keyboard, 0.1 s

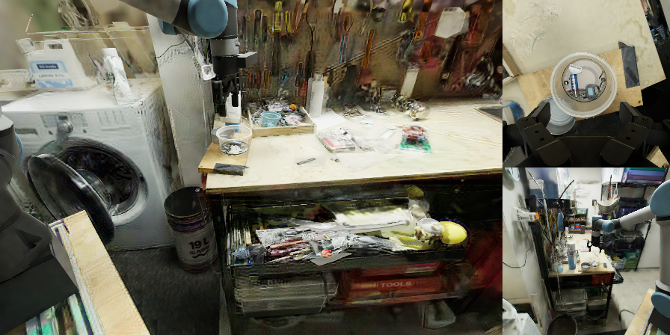R -72 250 725, 0 100 1, -35 1 -94, 82. Camera 414, -1 54 84, 100 2 0

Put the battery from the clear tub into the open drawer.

> d1 f4 w1 i1 q1 x42
